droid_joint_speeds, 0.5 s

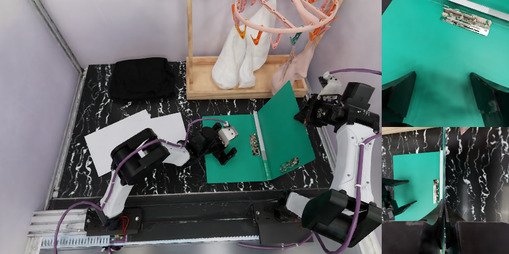R joints -27 69 66 -50 -30 -11, 285 -362 227, 69 21 -69, 1 -96 -28, 1. L joints -56 123 59 37 10 5, 276 -142 20, 35 -83 -44, -92 -39 0, 91. Camera -104 20 899, 48 -1 -88, -4 -100 -1

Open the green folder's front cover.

[-0.04, 0.12, 0.19, -0.06, -0.05, 0.04, 0.67, 0.00, 0.00, 0.00, 0.02, 0.01, 0.01, 0.00]
